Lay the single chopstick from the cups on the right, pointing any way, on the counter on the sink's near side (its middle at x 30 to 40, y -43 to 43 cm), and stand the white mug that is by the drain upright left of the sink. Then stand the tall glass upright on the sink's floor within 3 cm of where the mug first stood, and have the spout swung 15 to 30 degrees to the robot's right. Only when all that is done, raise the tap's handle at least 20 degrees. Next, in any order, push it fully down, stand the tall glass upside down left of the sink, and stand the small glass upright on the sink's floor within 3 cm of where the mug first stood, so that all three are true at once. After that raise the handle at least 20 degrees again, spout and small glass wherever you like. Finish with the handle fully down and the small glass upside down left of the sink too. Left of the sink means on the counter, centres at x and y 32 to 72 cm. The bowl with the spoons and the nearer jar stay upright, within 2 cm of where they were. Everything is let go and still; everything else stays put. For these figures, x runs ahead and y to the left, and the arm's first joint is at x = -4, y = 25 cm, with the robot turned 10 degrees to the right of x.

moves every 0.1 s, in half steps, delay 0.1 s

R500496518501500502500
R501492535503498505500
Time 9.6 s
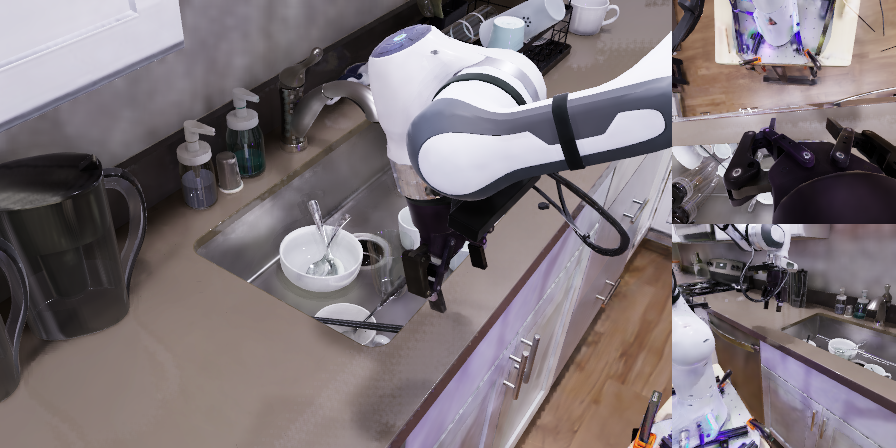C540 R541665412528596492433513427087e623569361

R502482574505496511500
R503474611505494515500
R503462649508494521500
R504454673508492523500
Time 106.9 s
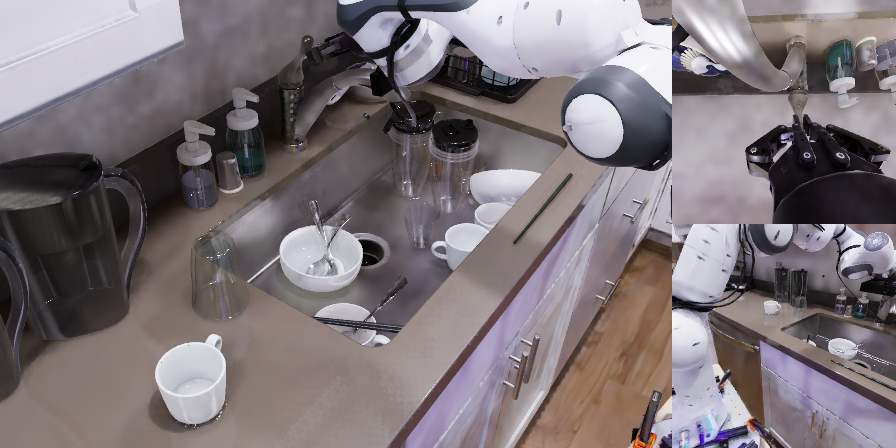C540 R489643548434552554436500423013e584594415

R501470497505502506500
R503450496507500510494
R503430496511500515494
R498416501513498514494
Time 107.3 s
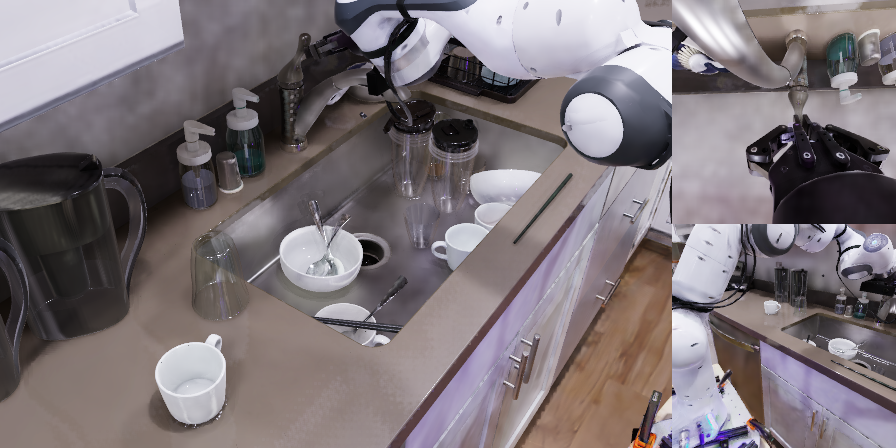C540 R488641549433549556435499424007e585595416

R492410502512498512500
R493432499510498507500
R497462495505498502500
R504488494
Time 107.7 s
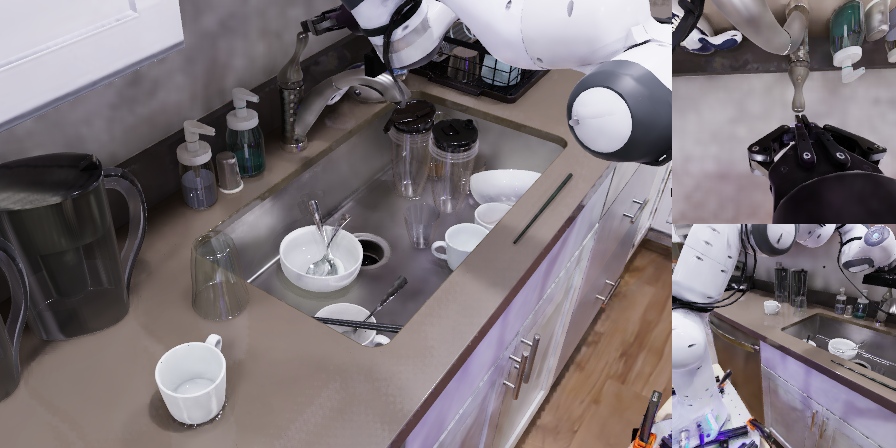C540 R486630550430542558436499424006e586594416

R506498493
R506500493
R506500493
R506500493
R506500493
R506500493
R506502493
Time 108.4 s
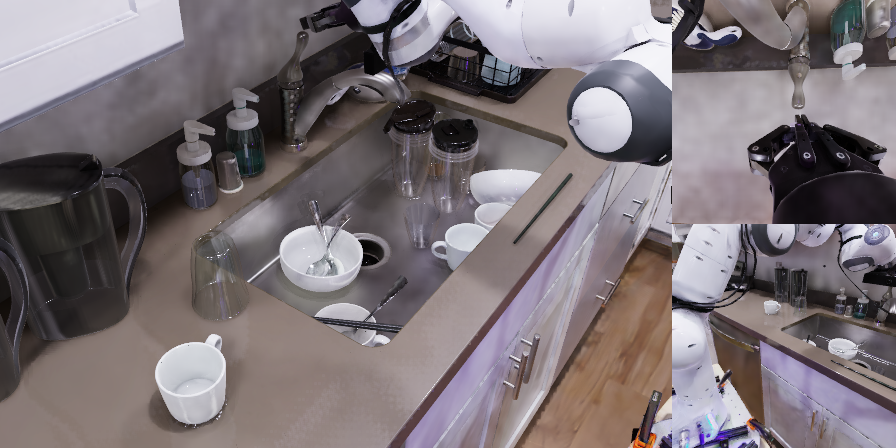C540 R486629551430542558436500423006e586594416

R506502493
R506504493
R504504494
R502502495
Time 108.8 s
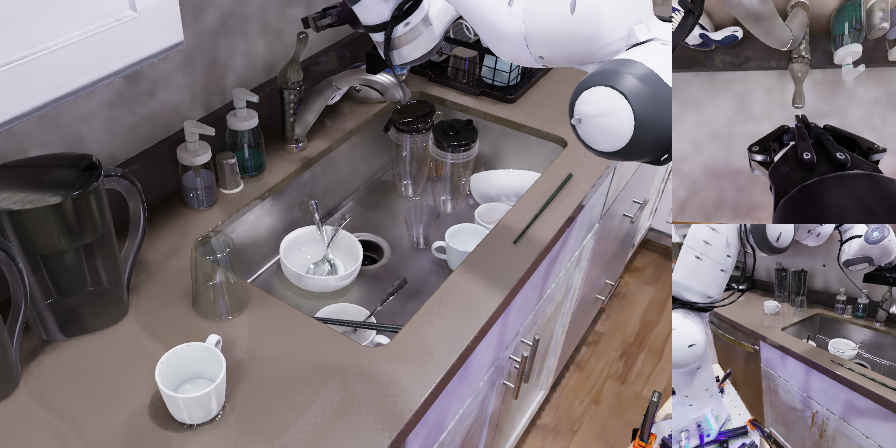C540 R487629550430542558436500423006e586593415

R498502496
R496502497
hold
hold
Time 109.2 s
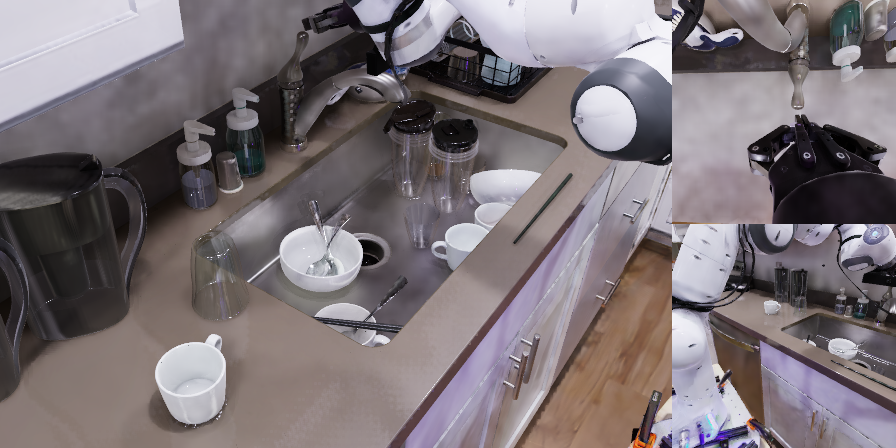C540 R487629550431542558436500423006e586593415

hold
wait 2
R472508526501500502500
R446518550502500504500
R436528561
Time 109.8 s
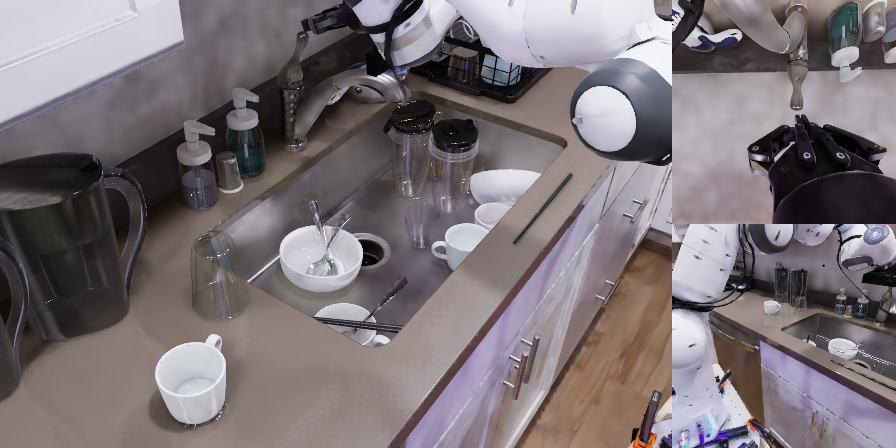C540 R486630549430543557437500423006e585594416

R433540569
R451544556
R470540540
R488536526
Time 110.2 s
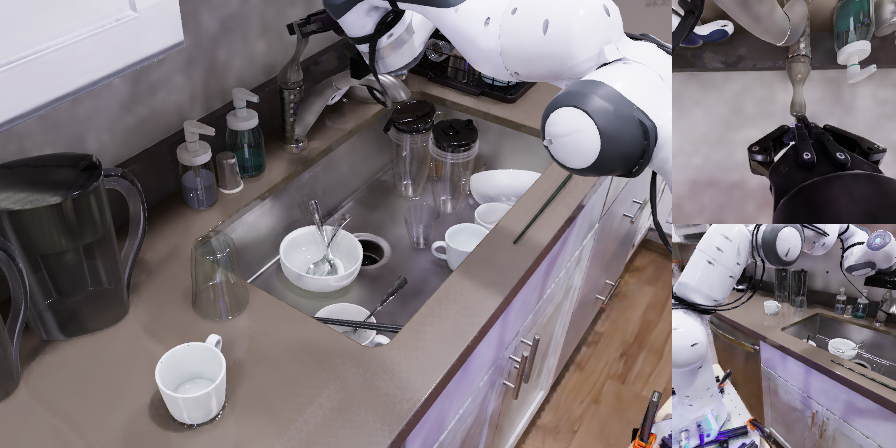C540 R479634554429542557437500422006e581601420

R501536517
R509536509500504500500
R513538505
R520542500498504496500
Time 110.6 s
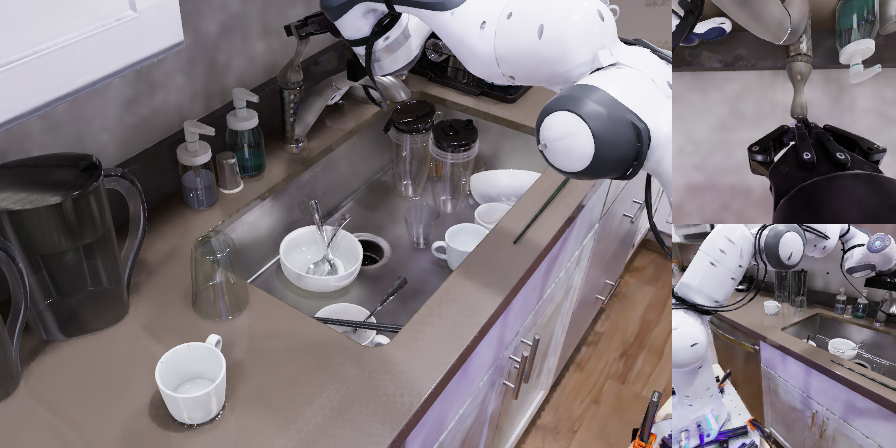C540 R479634555429541557437500422006e580603421

R524546495496504495500
R529550491495504494500
R532552487495504494500
R533556487495504494500
